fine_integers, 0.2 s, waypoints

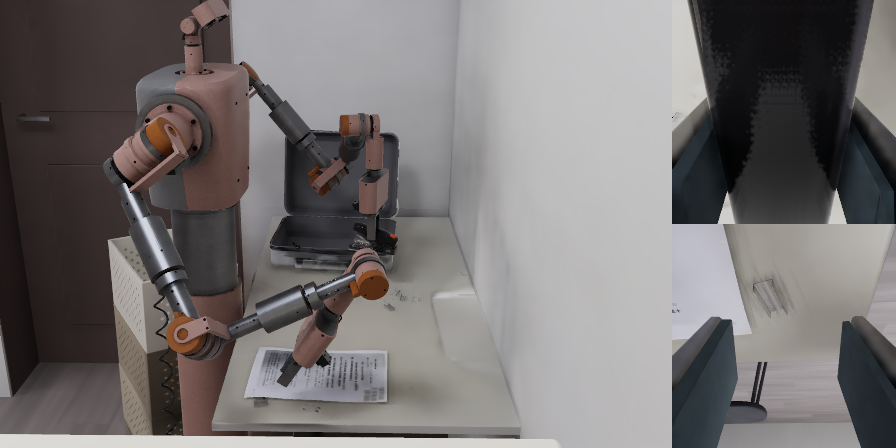R 283 -465 80, -53 0 -85, 1 -100 -1, 32. L 418 131 160, 0 0 -100, 21 98 0, 29. Camera 518 -1776 879, -10 93 -34, 99 10 0
28324,-46467,7983,-30141,-144,8616,3247,41785,13077,15952,3394,31215,22,2889

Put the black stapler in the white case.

28331,-46468,7984,-30108,-204,8560,3240,42232,13510,16976,2818,30991,-219,0
